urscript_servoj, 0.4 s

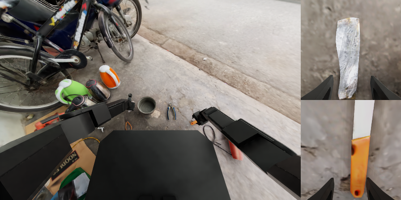R joints -14 31 35 -58 -102 -53 26, 420 -358 24, 1 5 -100, -90 -44 -3, 44. L joints 33 -21 -73 46 68 17 -35, 543 214 26, 21 -4 -98, -13 -99 1, 51. Torso joints 329. Base. Camera 217 24 752, 49 1 -87, 0 -100 -1
servoj([-0.2456, 0.5388, 0.6179, -1.0077, -1.7845, -0.9306, 0.4480]) # right
rq_move(144) # right
servoj([0.5696, -0.3636, -1.2764, 0.7972, 1.1834, 0.2973, -0.6171]) # left
rq_move(126) # left
set_torso([0.329])
set_base([0.000, 0.000, 0.0000])

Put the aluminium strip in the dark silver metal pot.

servoj([-0.2516, 0.5372, 0.6192, -0.9939, -1.7804, -0.9348, 0.4473]) # right
rq_move(142) # right
rq_move(118) # left
set_base([0.000, 0.000, 0.0005])
